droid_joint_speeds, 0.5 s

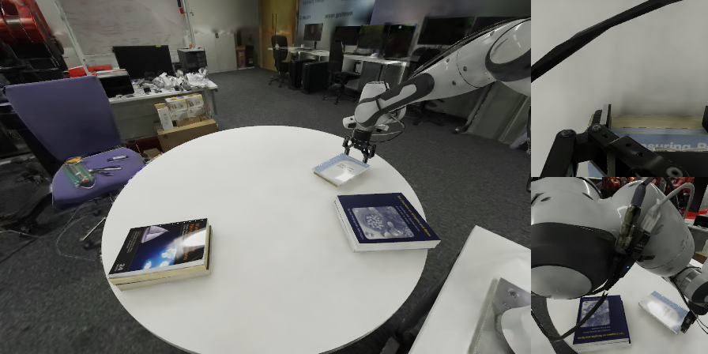R joints -50 62 25 -75 -26 131 -107, 623 -387 17, 1 2 -100, -100 5 -1, 87. Camera 228 464 562, 63 -50 -60, -64 -77 -3

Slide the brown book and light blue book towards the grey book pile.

[0.03, -0.07, 0.00, -0.13, -0.01, 0.06, 0.08, 0.00]
